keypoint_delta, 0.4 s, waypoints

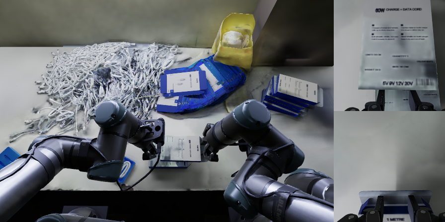R 135 694 208, -21 98 0, -3 0 -100, 35. L -42 696 214, 36 93 -1, -2 0 -100, 35. Camera 768, -1 88 47, 100 1 0

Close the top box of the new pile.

R471500494499500497497500507 L479505491501500503503500493
